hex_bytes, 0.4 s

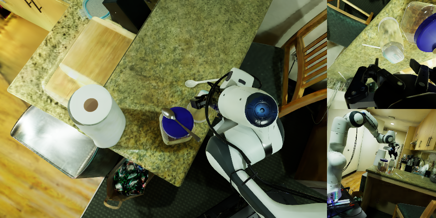R 152 774 256, -14 90 40, -94 0 -33, 83. Camera 997, 0 97 26, 100 0 0

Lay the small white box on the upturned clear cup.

9A07C95427FA80D80D0C3
